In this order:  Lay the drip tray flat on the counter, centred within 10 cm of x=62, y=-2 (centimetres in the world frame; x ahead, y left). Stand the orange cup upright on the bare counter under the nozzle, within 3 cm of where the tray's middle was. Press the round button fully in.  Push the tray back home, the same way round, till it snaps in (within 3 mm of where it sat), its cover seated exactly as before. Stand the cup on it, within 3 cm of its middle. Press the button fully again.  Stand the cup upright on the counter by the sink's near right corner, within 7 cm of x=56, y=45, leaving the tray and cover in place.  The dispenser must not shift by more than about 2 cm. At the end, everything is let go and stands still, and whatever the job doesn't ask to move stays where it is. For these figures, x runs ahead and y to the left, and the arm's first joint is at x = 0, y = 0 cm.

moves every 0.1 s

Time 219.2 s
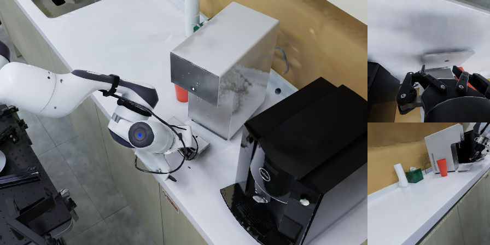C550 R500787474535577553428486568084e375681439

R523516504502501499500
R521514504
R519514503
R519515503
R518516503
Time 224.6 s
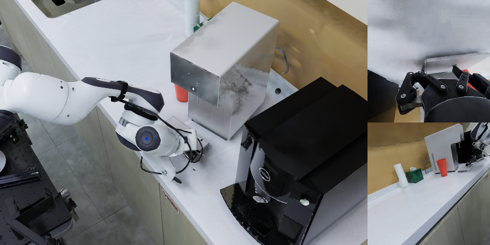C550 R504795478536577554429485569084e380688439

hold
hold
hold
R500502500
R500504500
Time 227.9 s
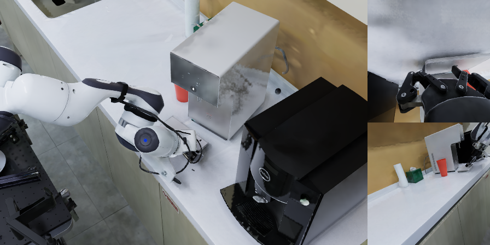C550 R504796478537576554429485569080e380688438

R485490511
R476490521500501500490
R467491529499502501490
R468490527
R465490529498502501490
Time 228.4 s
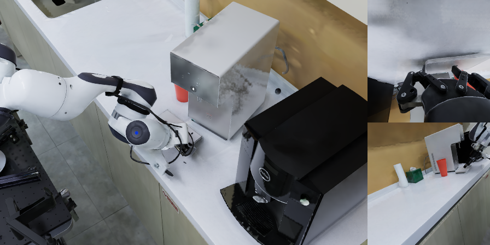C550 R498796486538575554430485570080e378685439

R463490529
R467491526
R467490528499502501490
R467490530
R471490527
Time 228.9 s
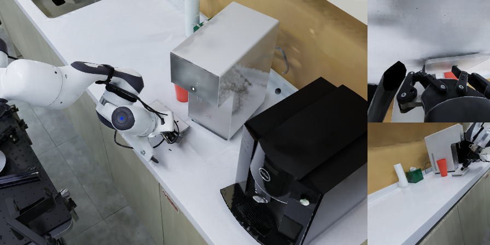C550 R487796499539575553432485571080e375680441

R471490530498502500490
R472490532
R475490529
R475490532
R475490533499502500490
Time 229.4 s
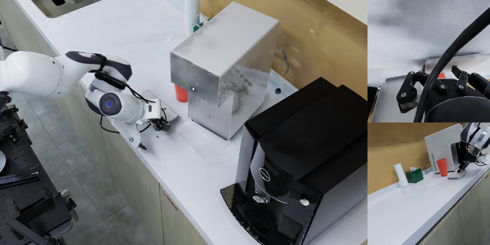C550 R477796511539576552432485572080e374678443

R478490530
R477490533
R478490536500503501490
R481490533
R483490533500503501490
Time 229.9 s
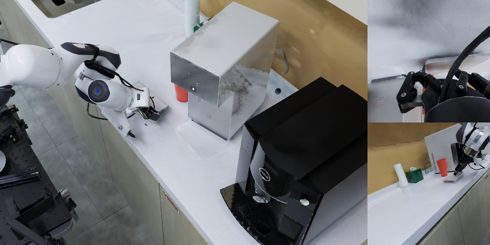C550 R467796523540576551433486573080e374677446

R487490530500503500490
R489490527501503500490
R492491523501504500490
R496491518502503501490
R498493516502503501490
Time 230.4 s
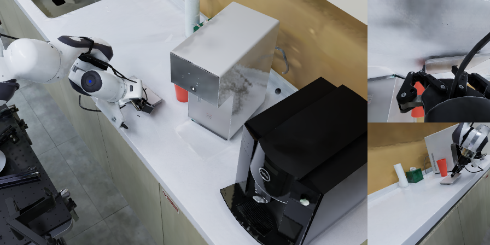C550 R462795530540577550433487573080e375677449

R500494515502503501490
R500494515502503501490
R500494515502503501490
R501497514502503501490
R502500511502503501490
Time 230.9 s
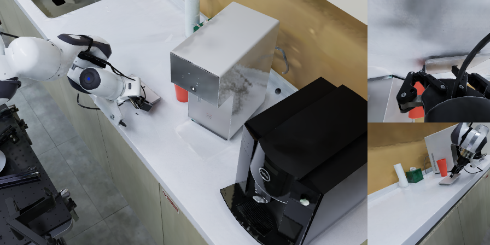C550 R461795532540577550434487574080e376677450

R503503510502503501490
R503503508502502501490
R503502508
R503502508
R504502508
R504502508
R504502508
R504502508
R504502508
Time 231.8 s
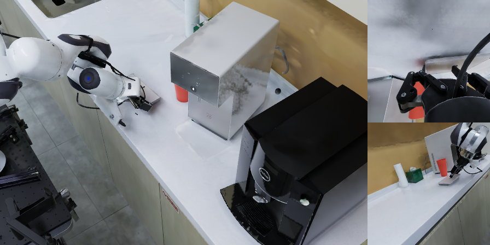C550 R461795533541577550435487574080e376677450

R503501506501501500514
R502500505
R501500503
R501499502
R503494502501500500500
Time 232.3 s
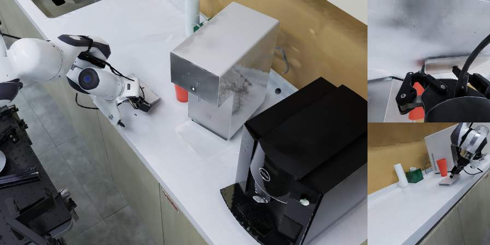C550 R460796532541577549435487575084e376677450

R502492501
R502481501
R502470501
R516463500500503497500
R528461500499506494500
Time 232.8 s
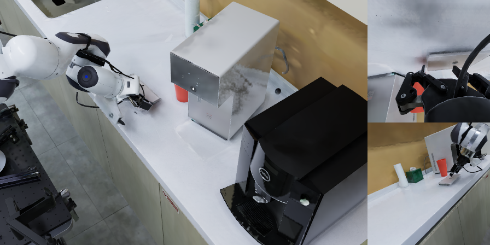C550 R462792531543576548435489575084e375675450

R536465501499509493500
R541470503500510492500
R540475505501510493500
R537480505502510494500
R532484506503508495500
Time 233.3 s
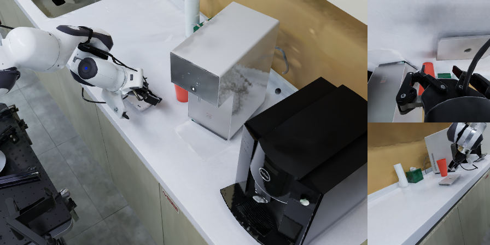C550 R472785529554573541441498581084e375674454

R529486506503507496500
R526488507503506497500
R525489507504506497500
R524489508504506497500
R523489508504506497500e507504510
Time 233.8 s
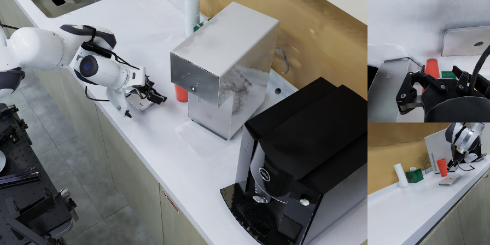C550 R477783528559571538445501584084e377675455

R523490508504505498500e506503511
R522489509504504497500
R519488509504503497500
R516489510504503498500
R514491510504502499500e503501507
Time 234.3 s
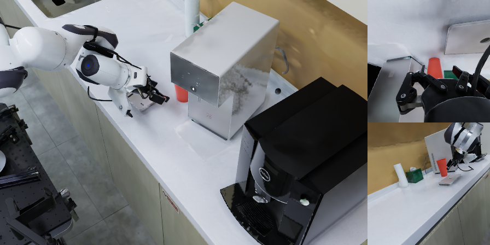C550 R479783528561570536448502585084e378676457

R514491510504502499500
R514490510504501499500
R511492508503501499500
R507495506
R503498503
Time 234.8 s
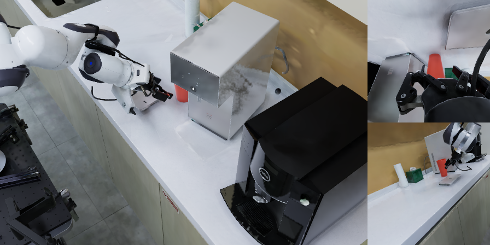C550 R482780530563568537449501586084e378676458

hold
hold
R498501500
hold
hold
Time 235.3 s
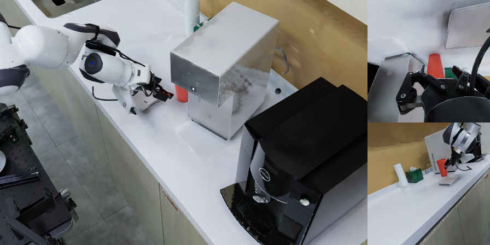C550 R483781531563569537449500586084e379677459

hold
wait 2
R510504503501500498500
R520508507502500496500
R519509507502501497500
R523512510502502497500
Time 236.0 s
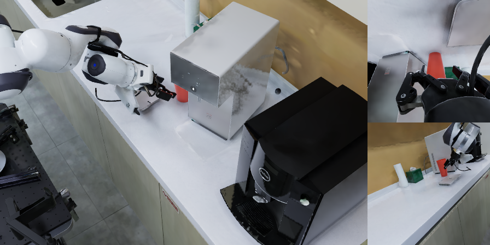C550 R486781532563567539448499585084e380679458

R525513512502502497500
R526511513501502497500
R522509511501502497500e516518512
R520508509500502497500
R517507508
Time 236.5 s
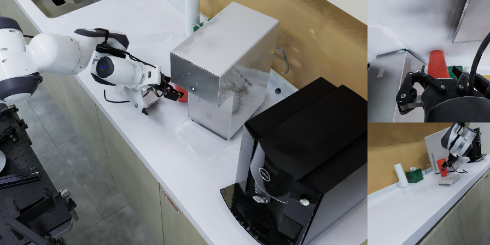C550 R492784535564565540448499585084e385684461

R514506507
R513505507
R513506507
R512507507
R511508507
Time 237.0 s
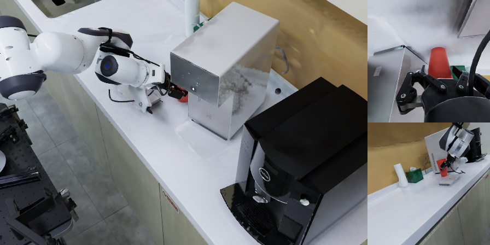C550 R496784537566565539448500586084e386685464

R508508506
R505507504
R503507503
R502507502
R502507502
R501507502
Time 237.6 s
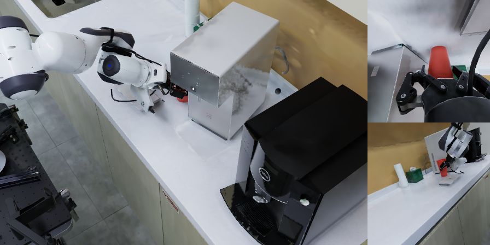C550 R497784538566564539448500586084e387686465

R501507502
R501505501
R501503500
hold
R500499498
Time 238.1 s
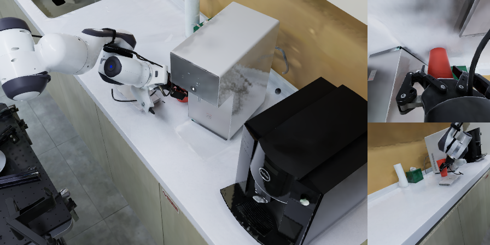C550 R498786539565565539449499586084e388687465

R500498498
R499499498
R499499498
R499499498
R499499498
hold
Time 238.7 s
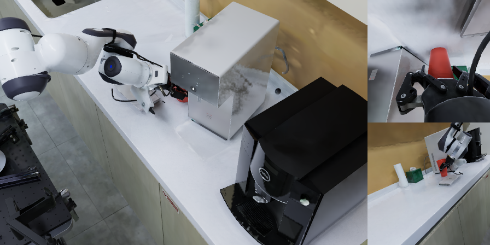C550 R498786538566565539450499586084e388687465

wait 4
R498500501
R498500501
R498500501
hold
hold
hold
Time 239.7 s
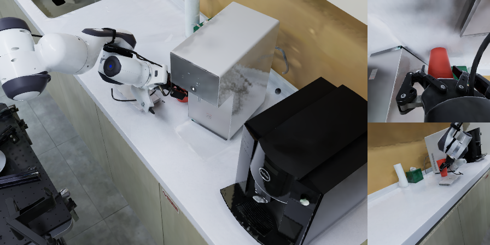C550 R498786538566565539449500586084e388687465

hold
hold
R500499499500500500466
R500499499500500500466
R500499499500500500469
R500499499500500500478
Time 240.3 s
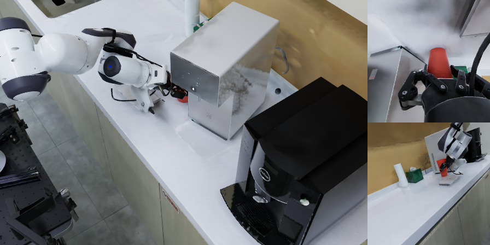C550 R498786538566565539449500586071e388687465

R500499499500500500479
R500499499500500500479
R500499499500500500479
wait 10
R497492496
R494484492
R486484480
R478487470500498500490
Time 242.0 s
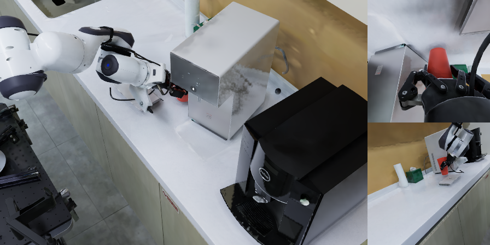C550 R496782535566564539450500587071e386685463

R479494473
R476498469
R475500468499497500490
R478499475500497499490
R477497472500497499490
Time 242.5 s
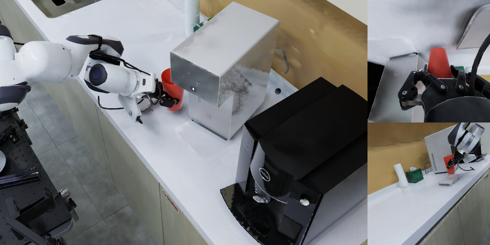C550 R487782523564565540449499586071e380681450

R476496469500497498490e479492466
R480495474500497498490
R479495470
R479494468
R483492473502499499490
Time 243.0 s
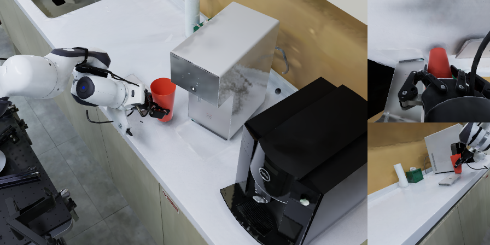C550 R479783511564566540446501584071e373679439

R490492468
R498493464
R502493470
R517494474502498500490
R530494479502498499490
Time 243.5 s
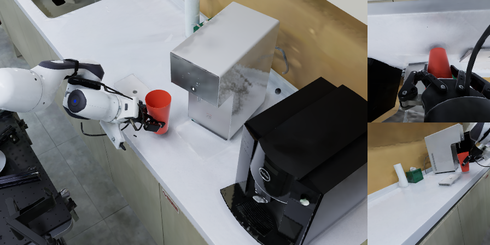C550 R477783497564566540447501585071e366679430

R537494484502498499490
R548495486502498498490
R555497487
R556498490502499498490
R559500491
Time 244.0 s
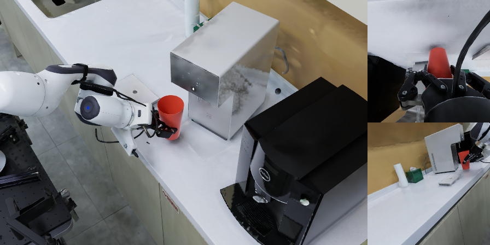C550 R488781490564566540447500585071e367680430

R558502492
R556503492
R544503495
R540504495501499499490
R535504496
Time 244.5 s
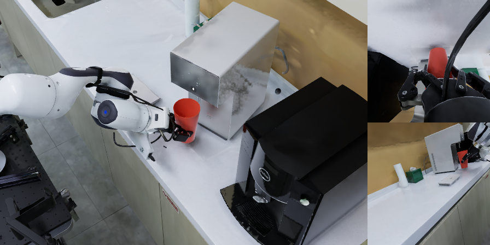C550 R501781486564565540447500585071e373684432

R534505496
R532504497
R527505498
R523507499
R520510499
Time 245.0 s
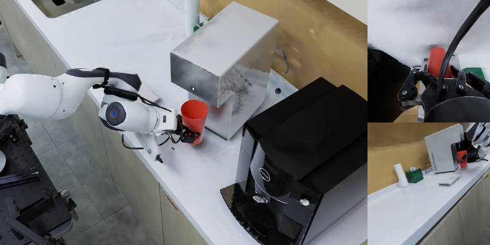C550 R506781485565565540448500585071e376686434

R518511499
R517513500
R515514501
R514514501
R513512501
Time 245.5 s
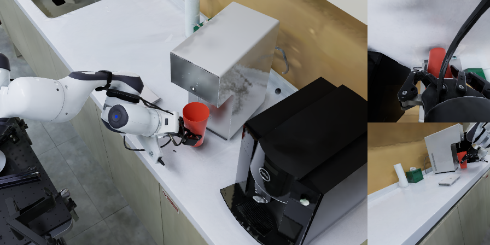C550 R507784485564565540448499585071e377688433

R514509501
R514507500
R514506500
R513506500
R513506500
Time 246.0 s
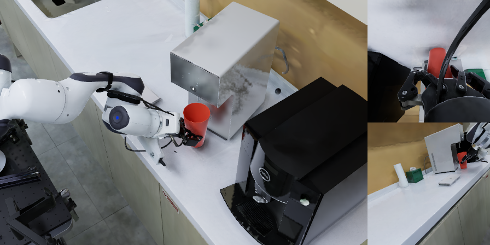C550 R508784484564565540447500585071e377688433

R511506501
R508504501
R505502501
hold
hold
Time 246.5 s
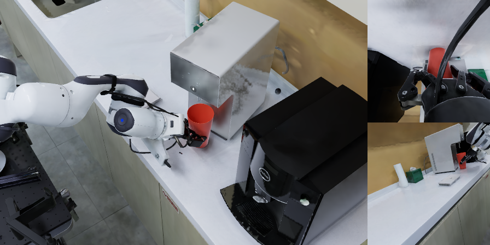C550 R511786485565564541446500584071e380691433

R497501500
R497501500
R497501500
R497501500
R497501500
R497501500
R497501500
R497501500
R497501500
R497501500
R498500500500500500514
R499500500500500500513
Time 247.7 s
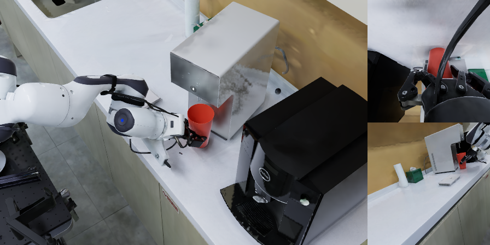C550 R511786485564564541446500584074e380691433

R497499498500500500513
R496496497500500500507
R487486489
R477478482
R477477482
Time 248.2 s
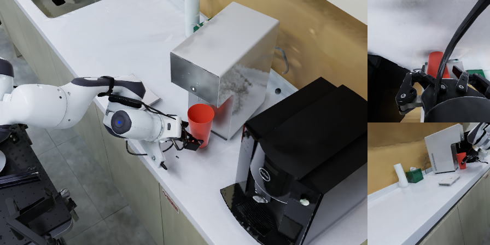C550 R507787483564565541447498585084e377690431

R476463474
R477451468
R486437463
R494428459499499497500
R502424459499499497500
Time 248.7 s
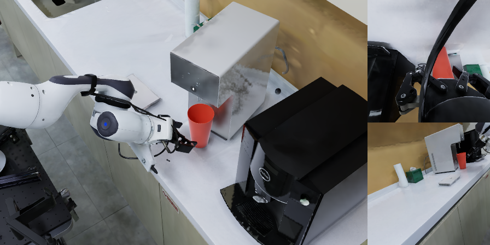C550 R502771470564564542447498585084e365682426

R506423461
R510419471
R513414480500500497500
R514414493501501496500
R513417502501501496500
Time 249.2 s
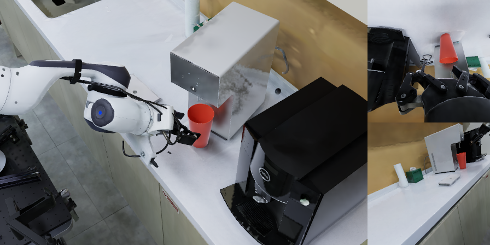C550 R505747461565564542446499584084e355673429

R511437507501501497500
R510455508501501497500
R510469506501501497500
R511475506502500497500
R513476506502500497500
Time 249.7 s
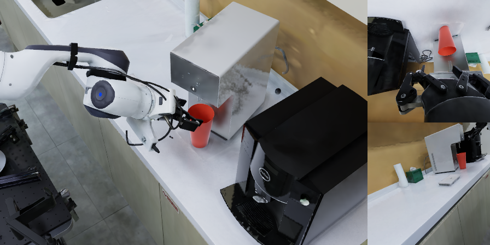C550 R506738464565564541447500585084e354669433

R514476506502500497500
R514476504502501497500
R512477502502501497500
R510478500502501497500
R509479498501501497500
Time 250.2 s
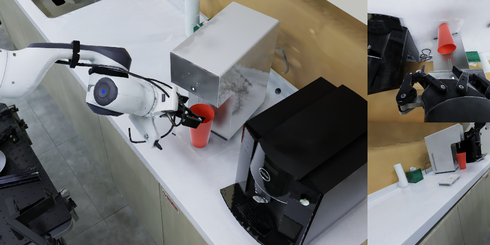C550 R507737466565564542447499585084e355669434

R508480498501500497500
R508480498501500497500
R507482499501500497500
R505488500
R502494501
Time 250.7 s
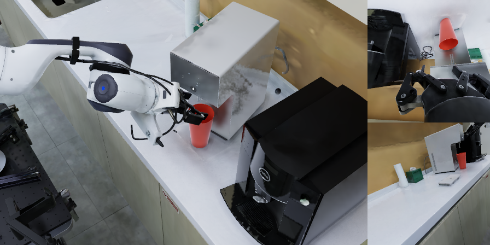C550 R510732465566562541448499585084e355668435

hold
R499502500
R499502500
R499502500
R499502500
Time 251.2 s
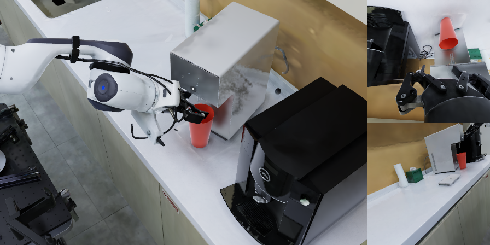C550 R510731465566562542447500585084e355668436

R499502500
R502502503
R504502506
R506502509
R508502510
R509501509
R511499507
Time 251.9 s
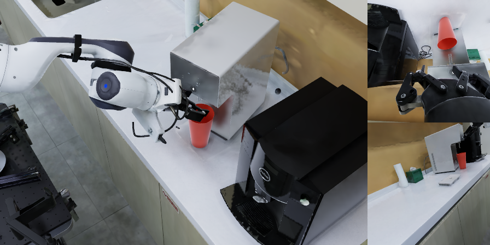C550 R510733468565563542446500584084e356668436

R512498506
R512498506
R511498504
R509498502
R508498501502503500500
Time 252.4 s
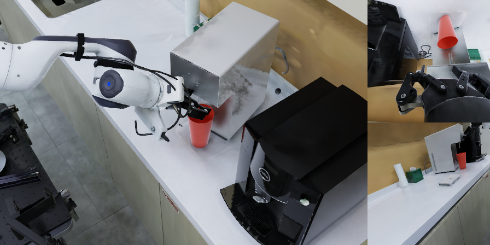C550 R511733470565563542445501584084e358669437

R507498501502503500500
R507498501502503500500
R507498501502503500500
R507497502
R506497503
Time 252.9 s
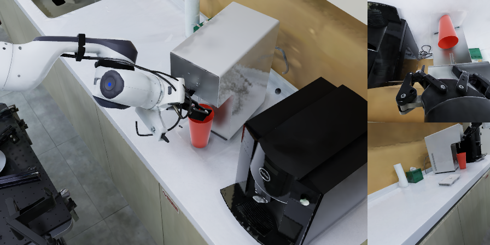C550 R512733469566563542447499585084e358669437

R505497504
R504497505
R504497505
R504497505
R505497507
R507496508
R507496508
R506496509
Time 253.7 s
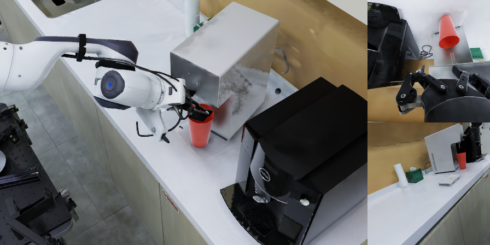C550 R513733469566563542447499585084e358669438

R505496510
R505496510
R505496510
R505496510
R505496510
R505496510
R497499500
R490502489
R482514484500500500500
R474527480
R472534481498499501500
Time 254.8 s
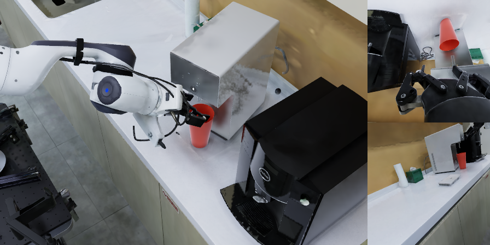C550 R510736465565563542448497586084e357669435

R475541493
R479544504497499500500
R482546514497498500500
R486536513497498499500
R488538512496499499500
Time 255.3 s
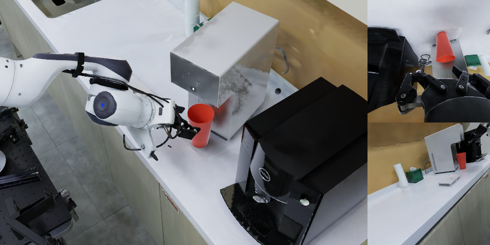C550 R504750466563565542448496585084e357672432

R489540511496499499500
R487546512495499499500
R489538509496498499500
R489538510496498499500
R490536509496498499500
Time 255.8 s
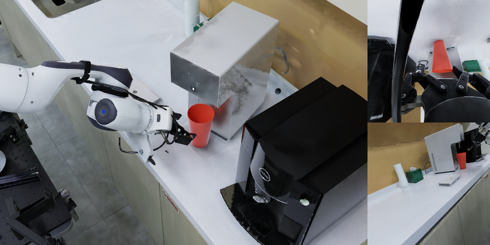C550 R501764471562567541448496585084e361675431

R490536508496499499500
R490533508496498499500
R491526506496498498500
R492521504496498498500
R492517503496498498500
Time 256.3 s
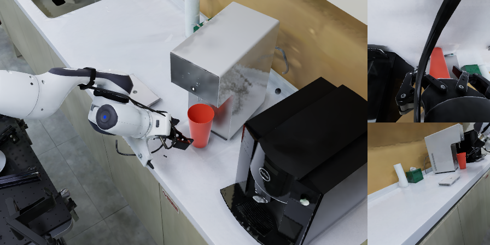C550 R500774474562568541448496586084e365679430

R493515502496498498500
R493514502496498498500
R493513502496498498500
R493512502496498498500
R493512502496498498500
